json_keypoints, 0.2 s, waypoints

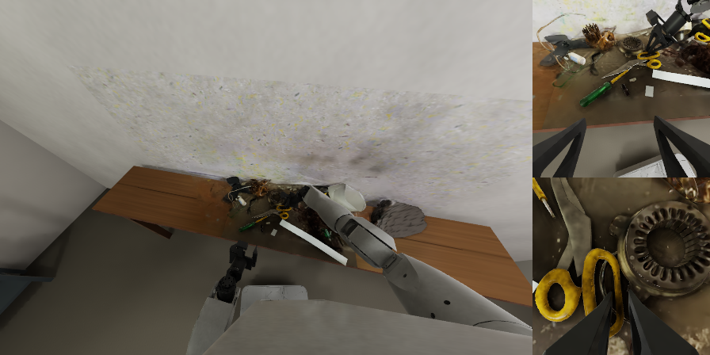R 624 -72 15, 4 55 -83, 100 -8 -1, 19. L 328 148 170, 80 -26 -54, -29 -96 3, 79. Base. Camera 159 60 944, 60 0 -80, 0 -100 0
{"right": {"points": [619.2, -138.0, 114.6, 604.7, -70.1, 14.8, 643.6, -73.3, 14.6]}, "left": {"points": [232.0, 179.1, 234.1, 314.2, 101.3, 170.8, 342.6, 195.7, 168.4]}, "base": [0.0, 0.0, 0.000]}

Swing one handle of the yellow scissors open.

{"right": {"points": [621.0, -133.8, 118.4, 603.3, -65.1, 18.8, 649.4, -68.6, 18.9]}, "left": {"points": [232.0, 179.3, 234.1, 314.0, 100.6, 170.9, 342.9, 196.5, 168.4]}}
